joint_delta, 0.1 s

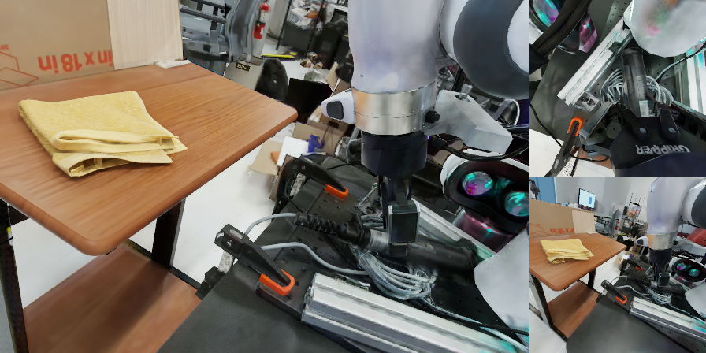R joints 10 3 -7 -173 -15 149 -2, 171 -8 15, -42 -16 -89, -36 93 0, 54. Camera 222 436 279, 28 -81 -52, -84 -47 28

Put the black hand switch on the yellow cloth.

R499477500499503478504459
